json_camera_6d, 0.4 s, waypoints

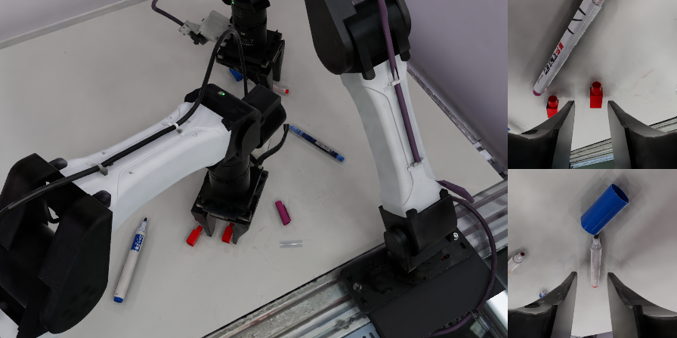R 28 -166 901, 2 52 85, 37 -79 48, 33. L -46 94 749, -1 52 86, 95 27 -15, 35. Camera 718, 0 -50 -86
{"right": {"position": [0.028, -0.166, 0.901], "rotation": [-0.928, -0.309, 0.210, 0.373, -0.794, 0.479], "gripper": 0.033}, "left": {"position": [-0.046, 0.094, 0.749], "rotation": [0.307, -0.813, 0.495, 0.952, 0.268, -0.152], "gripper": 0.035}}

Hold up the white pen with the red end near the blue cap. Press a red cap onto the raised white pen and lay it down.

{"right": {"position": [0.028, -0.162, 0.913], "rotation": [-0.922, -0.326, 0.207, 0.386, -0.795, 0.468], "gripper": 0.033}, "left": {"position": [-0.041, 0.098, 0.759], "rotation": [0.323, -0.816, 0.479, 0.947, 0.278, -0.163], "gripper": 0.034}}
